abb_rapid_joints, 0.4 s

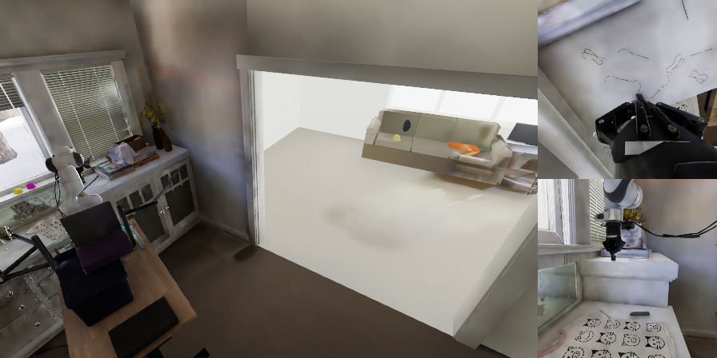R joints -7 14 -1 -108 0 123 -90, 611 -89 225, 0 0 -100, -99 13 0, 2. Camera -2008 -5 1477, 63 -58 -52, -68 -73 0
MoveAbsJ [-7.4,14.3,-0.9,-107.7,-0.1,122.9,-90.1], vmax, fine, tool0;
g_MoveTo 2.1;

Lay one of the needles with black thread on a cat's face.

MoveAbsJ [-7.2,13.7,-1.0,-104.1,-0.2,117.9,-89.5], vmax, fine, tool0;
g_MoveTo 0.0;
